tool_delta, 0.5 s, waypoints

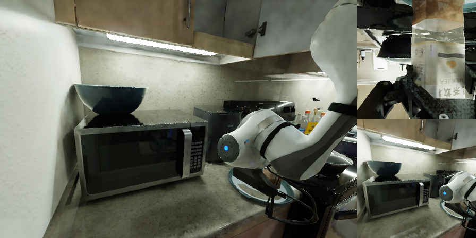R 400 263 527, 78 34 53, -57 2 82, 65. Camera 413, 1 21 98, 100 -5 0

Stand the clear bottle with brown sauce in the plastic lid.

R523502509500500502460
